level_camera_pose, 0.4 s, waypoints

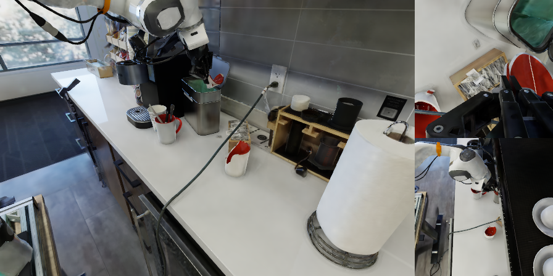R -2 240 780, 25 91 32, 47 -40 79, 5. Camera 530, 0 54 84, 100 0 0
R499560445525591532547460579005

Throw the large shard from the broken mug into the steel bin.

R494559459529589536545454576000
